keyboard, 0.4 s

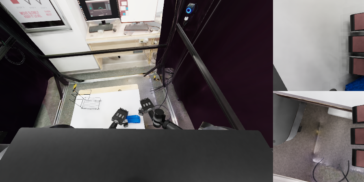R 69 986 323, -75 66 6, 53 54 66, 52, tips -25 91 163, -25 142 169, -30 164 145, -30 185 120. L -139 1018 221, 76 65 -6, 42 -56 -71, 51, tips -23 -98 158, -27 -147 162, -32 -169 138, -32 -189 112. Base. Camera 1052, -1 86 51, 100 1 0

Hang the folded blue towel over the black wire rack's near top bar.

R> x1 L> a2 r1 s9 x1
